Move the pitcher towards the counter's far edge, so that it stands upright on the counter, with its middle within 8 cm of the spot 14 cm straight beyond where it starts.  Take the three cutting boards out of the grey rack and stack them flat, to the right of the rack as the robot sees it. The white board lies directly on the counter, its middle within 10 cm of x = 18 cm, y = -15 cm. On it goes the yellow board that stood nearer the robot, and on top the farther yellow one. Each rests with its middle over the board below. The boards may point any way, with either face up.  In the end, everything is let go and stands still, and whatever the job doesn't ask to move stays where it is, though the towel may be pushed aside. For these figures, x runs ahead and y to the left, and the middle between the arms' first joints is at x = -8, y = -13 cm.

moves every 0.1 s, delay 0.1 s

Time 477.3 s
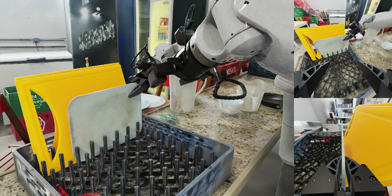C518 R481567455442550435427504568005e595519483 L511536392465558574590499543090e600529313

hold
hold
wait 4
R500496500
R500491500500500501496
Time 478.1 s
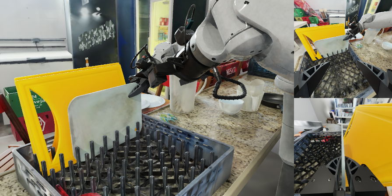C518 R481566455442550436427504568005e595518483 L511536392465558574590499543090e600529313

R500477500
R500465500500500502496
R499455498
R499455498
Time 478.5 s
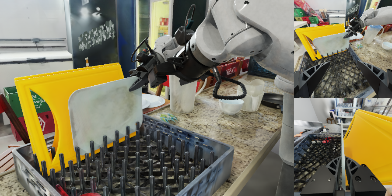C518 R482557455442551436427502568005e596511484 L511536392465558574590499543090e600529313

R502455496
R505455493
R519461498499501497496
R531468505499502492496
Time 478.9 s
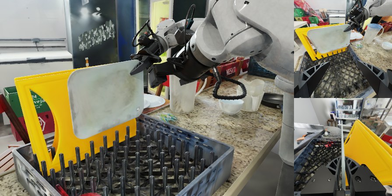C518 R486542453444553437427504568005e601499485 L511536392465558574590499543090e600529313

R540473513498502489496
R544476515498502488496
R546478517498503488496
R546478517499503489496
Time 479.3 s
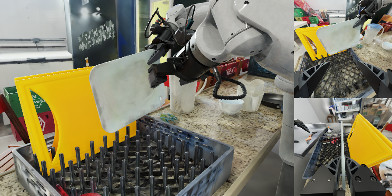C518 R504534459452562438432519571005e612483489 L511536392465558574590499543090e600529313

R547480517499503489496
R547481516499504489496
R548482517500505490496
R549483517500506492496
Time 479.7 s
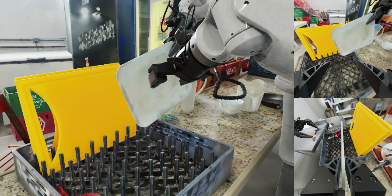C518 R524528467461570441441530575005e626472492 L511536392465558574590499543090e600529313

R550485516499506493496
R551487516499507493496
R553490516499507494496
R553493516498508496496
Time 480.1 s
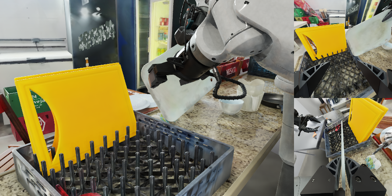C518 R546525474463575445453536580005e645464492 L511536392465558574590499543090e600529313

R555497516497508497496
R556499515497508498496
R556504516497509500496
R557507516496509501496
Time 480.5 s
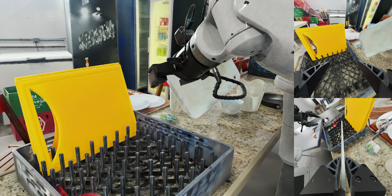C518 R569526482460575448465540585005e668462493 L511536392465558574590499543090e600529313

R558512514495509502496e563510494
R557515514495510503496e564516490
R558521513494511504496
R557524511493511505496
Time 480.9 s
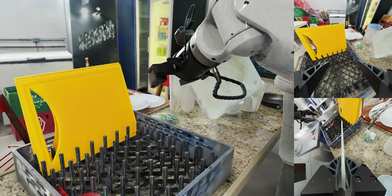C518 R594534489451572451477544587005e694468489 L511536392465558574590499543090e600529313

R554530508491512507496
R551535506489514508496
R543538501488514507496
R535539499487515507496
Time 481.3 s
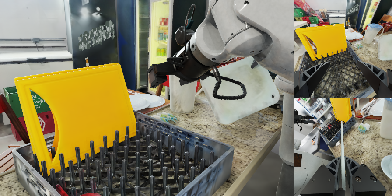C518 R616549493436561453488553584005e714480482 L511536392465558574590499543090e600529313

R523538495487515507496
R515537492486514506496
R507536489486513506496
R501535488486514505496e506517518
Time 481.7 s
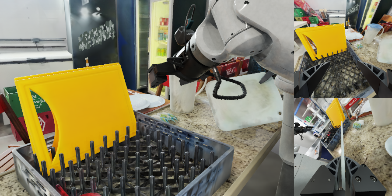C518 R623565491422547459499566575005e718484480 L511536392465558574590499543090e600529313

R494532485485513505496e506523523
R489530484485512506496
R486528483485512506496
R485526484485513505496
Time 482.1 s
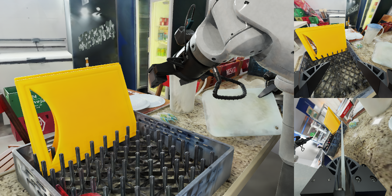C518 R620579485412534467507579561005e719493490 L511536392465558574590499543090e600529313

R483524485485513504496
R483523485485512504496
R483520485486511504496
R483519486487511504496
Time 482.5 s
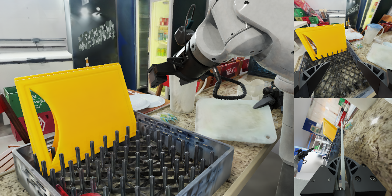C518 R614589480405524478513590542005e718507502 L511536392465558574590499543090e600529313

R488514490491507503496
R493511492494503501496
R496508498
R498507499
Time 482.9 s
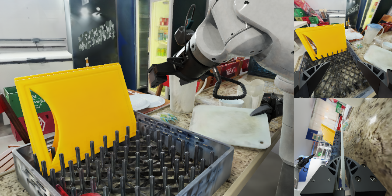C518 R611595477404520483514594532005e715517509 L511536392465558574590499543090e600529313

R498503501
R498499500
R498498501
R498498501
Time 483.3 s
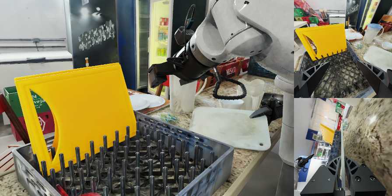C518 R611596478404520483514594532005e714518510 L511536392465558574590499543090e600529313

R498498501
R498498501
R498498500
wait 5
R501500499500496499514 L494502500499499500493
R502501497500493497507 L489504501499499499493
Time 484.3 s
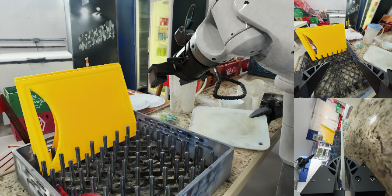C518 R610596477404520480513594532008e715518509 L510536392464558573590500544087e598527313

R503502497500489493516 L480508502498498498480e487480498
R504503495499485490511 L473511502496497498483e483474499
R503502497501484489520 L470514501494497497482
R503503497501485488515 L469512503494497497490
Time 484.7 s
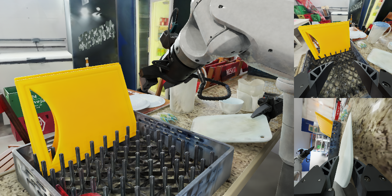C518 R612597474414531461518592533030e716515508 L499540392463562569588500548063e590521313

R503503497502487487520 L459515504491495495495
R502504498503489485513 L450518505488495493500e445471512
R502505498504490484517 L445521507489495493500e440472518
R502506498504491484512 L443527506489494492500
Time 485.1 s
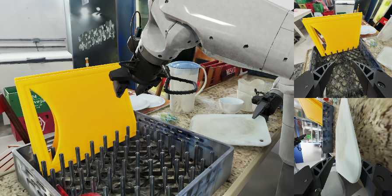C518 R613599472431551448533586540055e716514507 L479545393463574556583501555059e572515317

R503507500504494483516 L441526507495494496500
R503508503505496483511 L440523510501494500500
R511504512504497491505 L440523507506493504500
R517500519 L441523508510493507500
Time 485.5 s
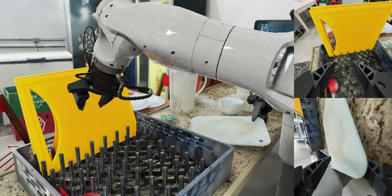C518 R616601472447566446545576547071e715515508 L454554395457574552578501563059e553517326

R523503526 L443523504511493508500
R524504526 L444522505511493509500
R522498525 L452522503508494506500
R521492523 L459520504505495503500
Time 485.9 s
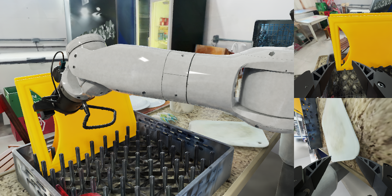C518 R624600481447566446545575548072e718510503 L431562397443559557571500570059e544522332

R514489516 L472513504503497502500
R508488510 L483509504502498502500
R504492505 L492505501
R503498503 L498503500
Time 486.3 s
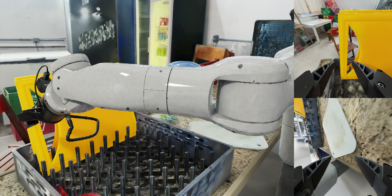C518 R628596485447566447546575548072e720506499 L422566398439555557568500573059e539525337

R502501501
R502501501
R502501501
R502502502
R501501501
hold
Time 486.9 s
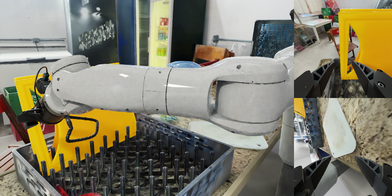C518 R628596486447567447546575548072e720506499 L422566398439555557568500573059e538525338

hold
hold
R495498499501498500500 L497503504499500499500
R490494498502497501500 L493505508
R475485494504493506484 L487510518
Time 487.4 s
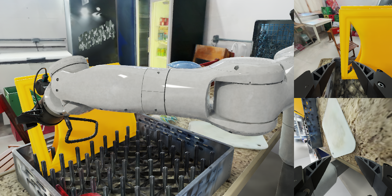C518 R626595485448567447545574550072e719508501 L421567399440557556568500573059e536527341

R464480491506489508484 L481514523500499499500
R456475489507486510492 L481516524500500499495
R452473489508486511500 L483514521500501499495
R450472489508486511500 L487511513500500500490
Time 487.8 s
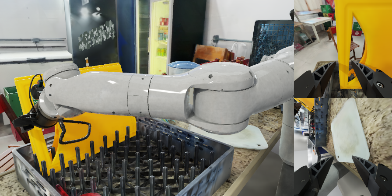C518 R610586482450567445527572563056e714517509 L413574406440558555568500573054e531530350

R449472488508486511500 L491507511501500500492
R448471490508486512500 L496503505501500500460
R448471490508486512500 L499500503500500500460
R447471490508487512500 L500499500500500500468
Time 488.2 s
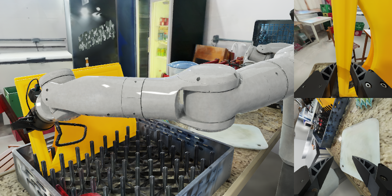C518 R590576479451567444503566575056e698531521 L411576409440558556568500573033e528532355

R447471490508487512500 L500499500500500500469
R446471490508487513500 L502497498502500503469
R446473491508488512500 L505495495504500505490
R447474491508488511500 L509494491507500507490
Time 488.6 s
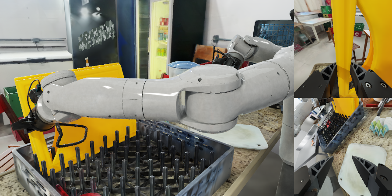C518 R568564475450565443478555581056e675536529 L412576408438554557568500574033e530532351

R447475492509488511500 L510492489508500509490
R447475492509488512500 L512493487508500509490
R446474492508489512500 L512493487508500509490
R445474492508490512500 L512495487508500508490
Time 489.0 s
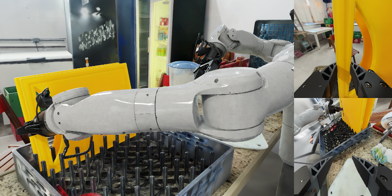C518 R546554473448563442456538581056e652528531 L416573405432538563568500573033e536530342

R445474492508490512500e451469489 L512495487508500508490
R444473491508490512500e454460485 L512495487508500509490
R444475495510490512500 L513496487508500509490
R444475494510490512500 L510497489506500507490
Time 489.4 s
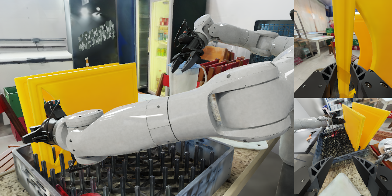C518 R523543470446561442438518576056e633518525 L421571400428521567568500573033e540528337

R443475494509491513500 L508498491505500505490
R449477494508493512500 L504497495503500503490
R456480495507494510500e465481467 L501498498
R469486496505496507500 L500497499
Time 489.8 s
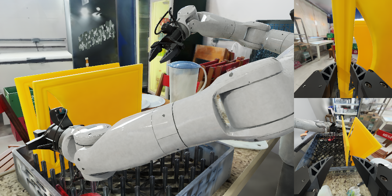C518 R502533467442557442428497569056e617510514 L423571398428515567568500573033e541527335

R480493498503498504500 L500497499
R491497499 L500497499
R497499499 L499497499
L499497499
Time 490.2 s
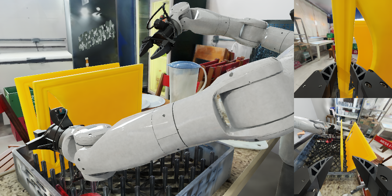C518 R497531467441557442427493568056e612507508 L424571398428515567568500573033e541527335

L499497499
L499497500
L499498500
L499498500
L499498500
L500498500
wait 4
R498502497
R495505494
R489513487500500499494
R484520482500500499494
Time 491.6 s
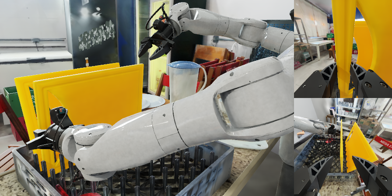C518 R495532465441557442427493568055e610508506 L424571398428515567568500573033e541527335

R481522479500500500489
R480521480500500500491
R481520481500500500487
R481520482500500499491
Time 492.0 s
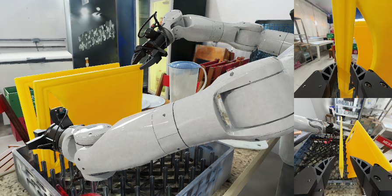C518 R487541456441557442427493567039e603512498 L424571398428515567568500573033e541527335

R486515487500500499493
R491510491
R496505497500500500466
R499502499500500500467
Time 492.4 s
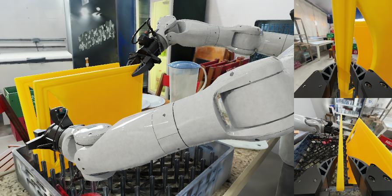C518 R483545452442557442426493567017e598514491 L423571398428515567568500573033e541527335

R499501501500501500483
R499501502500501500489
R499500502500501500489
R499500502500501500489
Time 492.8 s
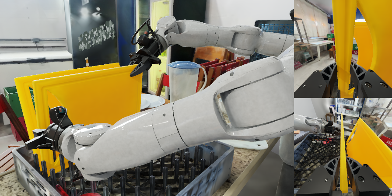C518 R483545452442557442426493567011e598514490 L423571398427514567568500574033e541526335

R499500502
R499500502
R499500502
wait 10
R499495501 L500495500
R500489501 L501490500
R500475501 L501475499
R500464500 L501462498
R501457498 L501454497
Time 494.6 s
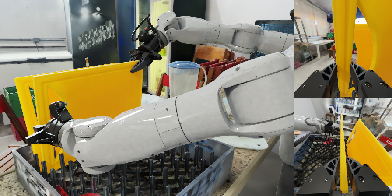C518 R483538452443558442426494567011e598511489 L424564398428516567568500573033e543523333

R502456498 L502454497
R507457496 L506455494
R511459493 L510456492
R526473501495503498490 L522469503496503498490
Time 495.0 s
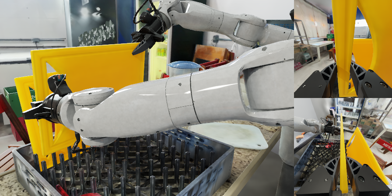C518 R486522450442558442427494568011e601505491 L427548396428516568568500573033e549517329

R538487509491506495490 L531482514492506496490
R546497517490507494490 L537491524491508495490
R547500518490508495490 L537494526490508494490
R547502519489508495490 L538495527489508494490
